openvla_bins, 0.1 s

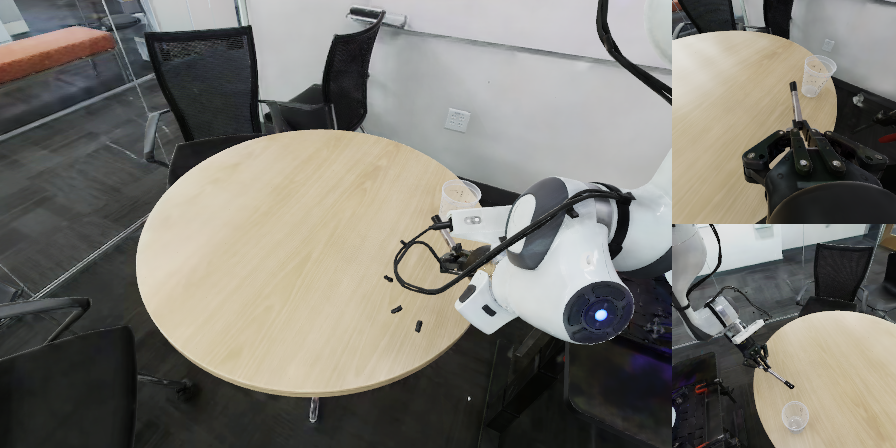R 244 62 676, -5 -8 100, 100 -7 4, 14. Camera 636, 1 -71 -70

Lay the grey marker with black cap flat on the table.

127 135 134 135 128 129 0
